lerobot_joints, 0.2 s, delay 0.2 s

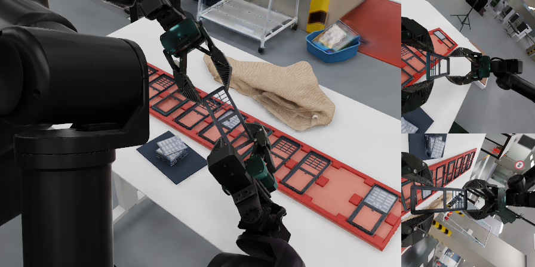R joints 24 -23 -5 -100 4 -37 37, 377 -151 145, 65 76 -6, 67 -53 52, 54. L joints -83 37 -104 -88 25 -24 -39, 398 -82 190, -20 -80 -56, -67 53 -52, 54. Camera -182 -559 763, 55 49 -67, 67 -75 0
{"right_j1.pos": 23.8, "right_j2.pos": -23.4, "right_j3.pos": -5.1, "right_j4.pos": -99.9, "right_j5.pos": 4.0, "right_j6.pos": -37.4, "right_j7.pos": 37.4, "right_grip.pos": 56, "left_j1.pos": -82.8, "left_j2.pos": 36.8, "left_j3.pos": -104.1, "left_j4.pos": -88.4, "left_j5.pos": 25.0, "left_j6.pos": -24.1, "left_j7.pos": -39.0, "left_grip.pos": 57}

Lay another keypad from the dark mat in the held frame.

{"right_j1.pos": 23.6, "right_j2.pos": -23.8, "right_j3.pos": -5.2, "right_j4.pos": -98.2, "right_j5.pos": 3.5, "right_j6.pos": -38.8, "right_j7.pos": 37.6, "right_grip.pos": 42, "left_j1.pos": -83.3, "left_j2.pos": 38.1, "left_j3.pos": -104.0, "left_j4.pos": -88.8, "left_j5.pos": 25.5, "left_j6.pos": -24.5, "left_j7.pos": -39.9, "left_grip.pos": 72}
